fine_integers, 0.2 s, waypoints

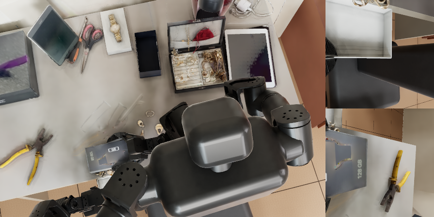R 169 297 38, 11 88 -46, 99 -9 7, 87. L 20 314 -14, -5 -61 -79, -100 7 1, 2. Camera -98 178 1497, 25 -8 -97, -29 -96 0
16864,29709,3840,-16163,-15526,-10547,8745,1959,31422,-1355,17668,-18937,5978,198

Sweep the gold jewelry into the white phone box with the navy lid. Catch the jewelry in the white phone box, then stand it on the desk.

14822,29341,4761,-16313,-15547,-10633,8100,2034,31223,-1250,17677,-18919,6077,0
